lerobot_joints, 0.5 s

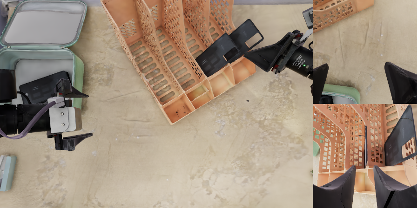R joints -10 116 81 2 -53 15, 513 -247 151, 63 70 -33, 39 -66 -64, 28. L joints -1 96 85 -65 52 75, 339 183 196, 11 -79 -61, -99 -12 -3, 88. Camera 299 1 713, 13 2 -99, -1 -100 -2
{"right_j1.pos": -9.6, "right_j2.pos": 116.1, "right_j3.pos": 81.3, "right_j4.pos": 1.6, "right_j5.pos": -52.8, "right_j6.pos": 15.1, "right_grip.pos": 32, "left_j1.pos": -1.3, "left_j2.pos": 96.1, "left_j3.pos": 85.2, "left_j4.pos": -64.9, "left_j5.pos": 51.8, "left_j6.pos": 75.2, "left_grip.pos": 100}

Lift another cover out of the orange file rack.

{"right_j1.pos": -6.5, "right_j2.pos": 119.8, "right_j3.pos": 81.9, "right_j4.pos": 9.1, "right_j5.pos": -50.3, "right_j6.pos": 19.4, "right_grip.pos": 31, "left_j1.pos": -1.4, "left_j2.pos": 96.5, "left_j3.pos": 83.8, "left_j4.pos": -63.3, "left_j5.pos": 52.9, "left_j6.pos": 74.1, "left_grip.pos": 100}
